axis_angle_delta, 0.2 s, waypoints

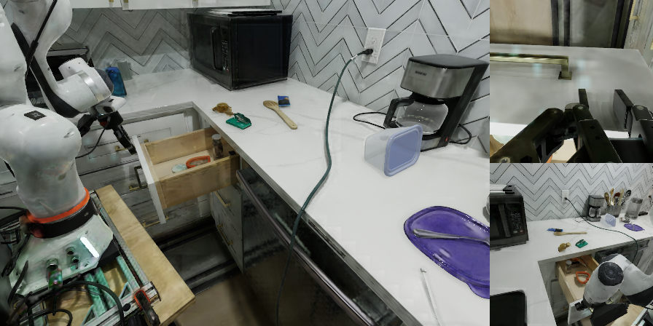R 261 307 -87, 25 -15 -96, 24 97 -8, 31. Camera 37 -609 404, 55 62 -56, 74 -67 -1

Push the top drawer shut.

position: -0.4 0.1 0.1; rotation: 0.86 0.41 -0.30 1.2; gripper: 3.2
